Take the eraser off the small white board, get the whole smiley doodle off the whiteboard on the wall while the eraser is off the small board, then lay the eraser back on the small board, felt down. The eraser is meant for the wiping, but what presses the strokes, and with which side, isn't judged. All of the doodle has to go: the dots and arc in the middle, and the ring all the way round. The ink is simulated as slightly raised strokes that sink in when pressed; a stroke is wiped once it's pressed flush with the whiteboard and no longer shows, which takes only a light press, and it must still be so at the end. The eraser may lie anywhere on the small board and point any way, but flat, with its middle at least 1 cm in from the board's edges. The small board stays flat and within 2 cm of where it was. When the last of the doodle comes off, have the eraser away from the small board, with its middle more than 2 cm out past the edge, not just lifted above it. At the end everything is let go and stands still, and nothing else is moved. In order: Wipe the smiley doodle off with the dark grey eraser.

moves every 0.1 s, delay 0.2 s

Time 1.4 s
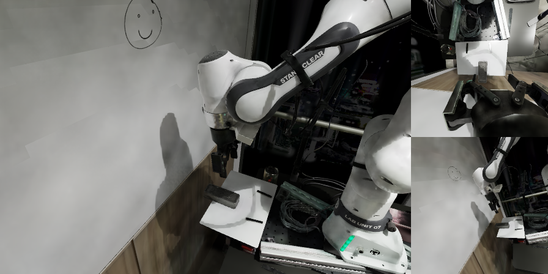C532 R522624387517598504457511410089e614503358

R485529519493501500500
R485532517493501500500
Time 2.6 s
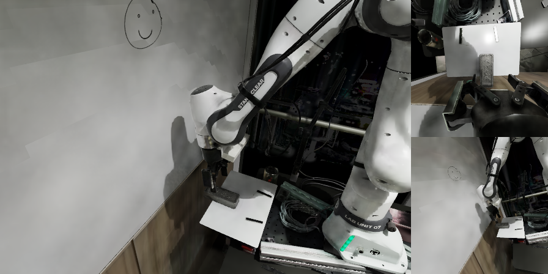C532 R516651398519598492454502411089e589508375

R498509505
R498509506
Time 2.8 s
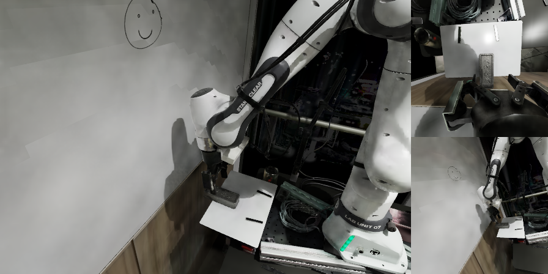C532 R516654398519598492454501411089e587509376

R498509506
R498507506
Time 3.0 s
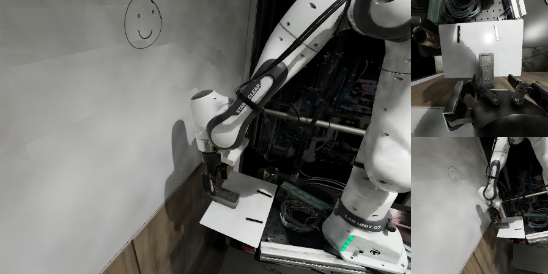C532 R516656398518598491454501411089e586510376

R498504506
R498502506
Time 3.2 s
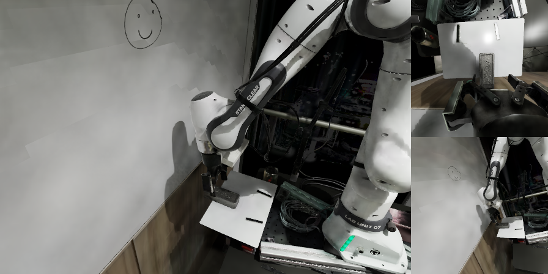C532 R516657398518598491454501411089e585510377

R498500506
R498500506
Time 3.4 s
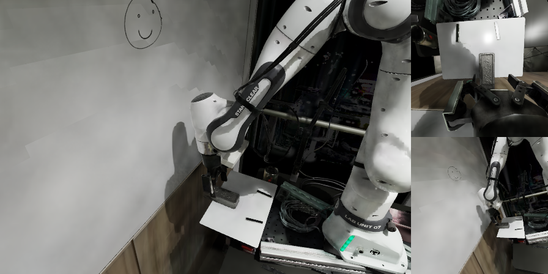C532 R516658398518598491454500411089e585510377

R498500506
R499500505
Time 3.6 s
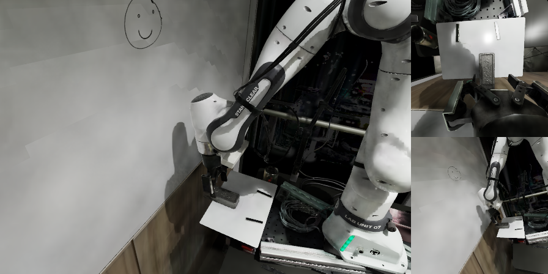C532 R516658398518598491454500411089e585510377

R499500504
R499500502
